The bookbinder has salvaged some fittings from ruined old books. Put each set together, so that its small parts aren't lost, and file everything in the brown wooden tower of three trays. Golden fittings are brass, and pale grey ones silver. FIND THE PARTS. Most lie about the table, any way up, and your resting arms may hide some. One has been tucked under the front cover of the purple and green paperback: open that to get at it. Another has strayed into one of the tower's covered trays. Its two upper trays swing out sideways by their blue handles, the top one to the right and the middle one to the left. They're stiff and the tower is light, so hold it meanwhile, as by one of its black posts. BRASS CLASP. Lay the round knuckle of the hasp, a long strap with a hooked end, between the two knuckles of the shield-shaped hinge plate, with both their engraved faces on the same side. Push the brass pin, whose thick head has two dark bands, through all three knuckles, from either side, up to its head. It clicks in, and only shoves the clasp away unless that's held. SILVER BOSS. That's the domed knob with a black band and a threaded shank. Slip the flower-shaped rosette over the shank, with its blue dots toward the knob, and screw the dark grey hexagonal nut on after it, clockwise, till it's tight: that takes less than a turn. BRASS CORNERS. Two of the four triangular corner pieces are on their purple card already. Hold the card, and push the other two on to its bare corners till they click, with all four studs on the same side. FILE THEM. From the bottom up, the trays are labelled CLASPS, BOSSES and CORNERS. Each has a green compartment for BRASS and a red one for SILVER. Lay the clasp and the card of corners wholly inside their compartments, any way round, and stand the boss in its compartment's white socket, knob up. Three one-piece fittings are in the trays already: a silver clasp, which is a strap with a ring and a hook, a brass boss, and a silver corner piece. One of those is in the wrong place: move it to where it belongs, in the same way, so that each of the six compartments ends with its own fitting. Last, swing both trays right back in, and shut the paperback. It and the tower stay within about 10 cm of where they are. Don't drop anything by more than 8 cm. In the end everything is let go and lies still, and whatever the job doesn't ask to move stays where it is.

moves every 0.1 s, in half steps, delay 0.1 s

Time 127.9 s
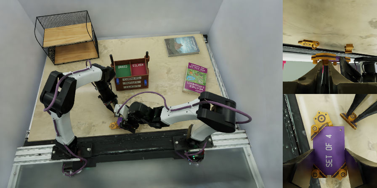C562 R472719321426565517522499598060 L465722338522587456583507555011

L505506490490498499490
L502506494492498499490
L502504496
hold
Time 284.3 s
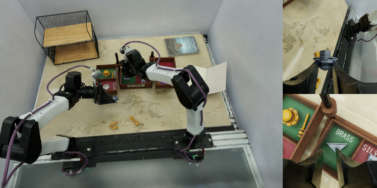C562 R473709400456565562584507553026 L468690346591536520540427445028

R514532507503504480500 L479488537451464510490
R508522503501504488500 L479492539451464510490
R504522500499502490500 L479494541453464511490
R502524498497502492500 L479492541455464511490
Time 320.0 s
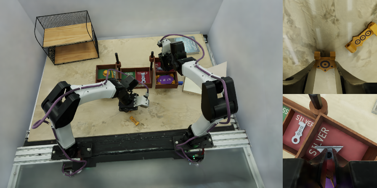C562 R524699403465567565588499548011 L483728342530595499497500400035

R500496502 L511492509498506494490
R498496500 L513488511500504494490
R498496500 L515488511501504492490
R498496500 L515490509501502492490
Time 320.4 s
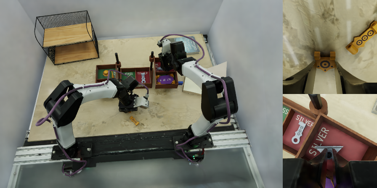C562 R524699403465567565588499548011 L482730343529596498495499400035

R500496502 L514490507501502492490
R500496502 L514490507500502494490
R500496502 L510490505498502494490
L508490501
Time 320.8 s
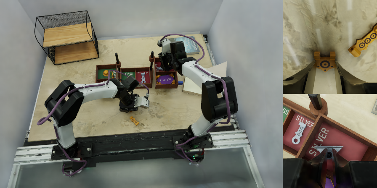C562 R524698403465567565588499548011 L483731343530595499495500400035

L508490501
L508490501
L508490501
L508490501
L506490500
L506490500
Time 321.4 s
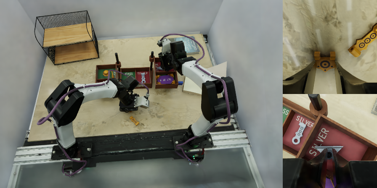C562 R524698403465567565588499548011 L483731343531595498495499400035

L506490502
L504490502
L504490504
L500494502
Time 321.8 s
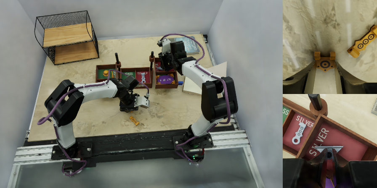C562 R524698403465567565588499548011 L484730343533594497494499400035

L498496502
L496498500
hold
hold
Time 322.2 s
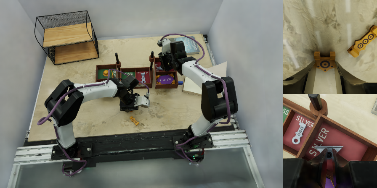C562 R524698403465567565588499548011 L484730343532595497494498400035

hold
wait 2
R500500500500500500514 L500498502502500500518
R500500500500500500509 L500498502502500500518
R500500500500500500508 L500498502502500500517
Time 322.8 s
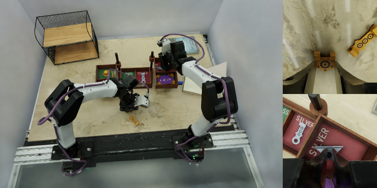C562 R524698403465567565588499548021 L484730343532595496494498400050

hold
hold
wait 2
R500474500 L498472506502496500500
R500448500 L497446508502492500500
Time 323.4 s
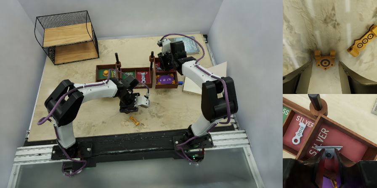C562 R524698403465567565588499548020 L484730343532595496494498400052

R500426498500500500520 L493422518500482498500
R500418494500500500520 L486406523500470498500
R491446457500498500515 L480414525498462498500
R481470424500496502500 L474428520496458500500
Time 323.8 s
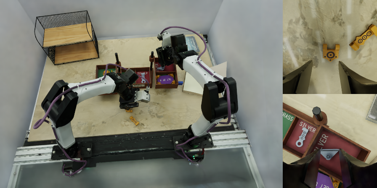C562 R524687406465566566588499548039 L485718348534594502503501400052

R471488400502494502500 L473444516492458501500
R466502389500494504500 L473448514492458501500
R468510395500496504500 L475446518494458502500
R469514401500498504500 L478442520494458500500
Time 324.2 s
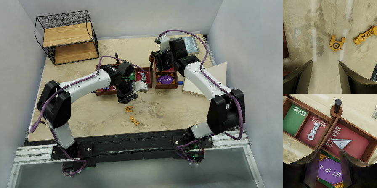C562 R518684391460564566585499552039 L482711353534594505521498402052

R481514430 L483454511496468500500
R481510432502500502500 L483458513496468498500
R481510430504500502500 L481462513496466500500
R474514412504498502500 L481456519496460498500
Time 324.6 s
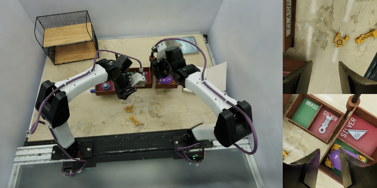C562 R514684380458563566584500554039 L480705356533594508535496406052

R481510432 L485460517498468498500
R485506437506502504500 L485468517498466498500
R485512437506502504500 L483472515498466500500
R480520418506500504500 L482470521498462498500
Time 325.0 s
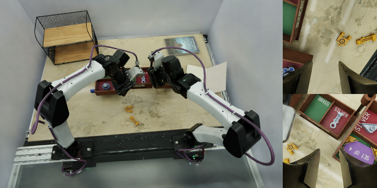C562 R509683369455560566582500557039 L478701360532594512548495412052

R482514439506500504500 L487474519500468498500
R486514445506502504500 L484480521498466498500
R486522445506504504500 L484486521498464498500
R483534433506502504500 L484486525498462498500
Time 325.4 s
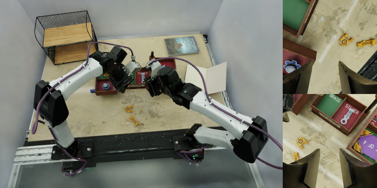C562 R504684358451557565580500560039 L477698363530594516560494420052

R477540426508500507500 L482490531498458498500
R481544434510504507500 L482494533498456498500
R484546445510506507500 L484500533496456498500
R486556451510506507500 L484504533496456498500
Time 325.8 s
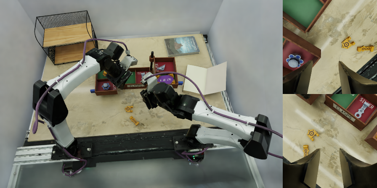C562 R499690344446556563575499566039 L474696368528593522573493432052

R487560459509508509500 L485506535496456498500
R487564461509508511500 L487510535496456500500
R485566461509508513500 L487514537496456500500
R483568463509508513500 L487514537496456500500
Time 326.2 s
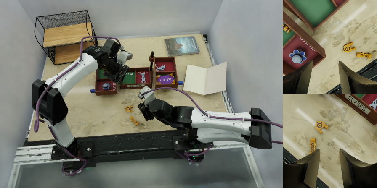C562 R496699335444553563573498568039 L471695373525593526584492447052

R483572463509508511500 L485514537496456500500
R489548479507508511500 L490512529496466500500
R489546479509508513500 L490510531496466500500
R488546477509508517500 L488512533496466500500
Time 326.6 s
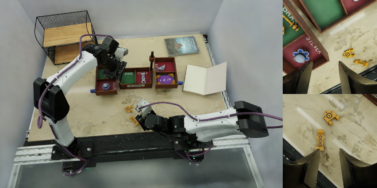C562 R493709328442551564573497569039 L469695377521594528592491461052

R485566463509506513500 L483512539496460500500
R494552473507506511500 L484514531496468500500
R498518494505510514500 L477514538496462500487
R501490510505512518500 L472514548494454500487
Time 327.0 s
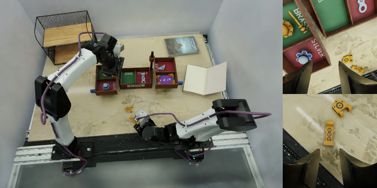C562 R491719322441550564571495570039 L466695382518594530596489475049

R505488512503510512500 L467514564494448500477
R513498509504508506500 L463518565494446500485
R516502507504506502500 L468522550494454500490
R516504507 L478532528494466502494
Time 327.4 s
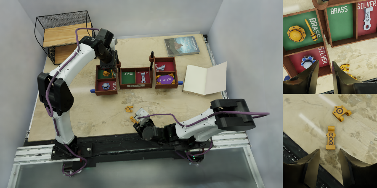C562 R490717323441546566574498568039 L461695393513594533599487497026

R510502505 L487536517496476502495
R504500502 L493540514496484502500
L495542514498488502500
L495546514498488502500
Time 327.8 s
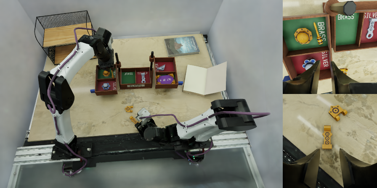C562 R491717324441545567575498567039 L459697394511594533599487505022

L495550512498490502500
L495552512496490502500
L493552512496490502500
L493548512496490504500
